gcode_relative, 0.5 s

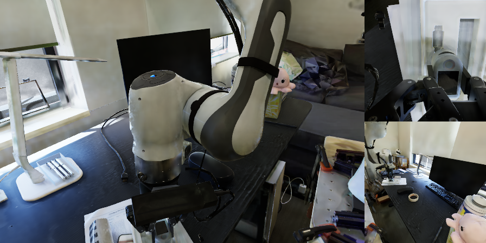R 406 359 49, 4 4 -100, 63 78 5, 35. Camera 161 620 483, 50 -75 -43, -84 -53 -5

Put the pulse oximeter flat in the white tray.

G91 G1 X1.3 Y1.2 Z-0.1 A0.1 B-0.1 C0.0 S0.0
